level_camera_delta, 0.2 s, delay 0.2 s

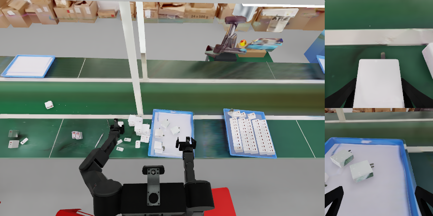R 195 1222 568, -2 33 94, 100 2 2, 99. L -333 1318 725, 1 59 81, 100 0 -1, 59. Camera 1338, 2 82 57, 100 -2 0

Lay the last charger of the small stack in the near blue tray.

R498499501 L500500500500500500492
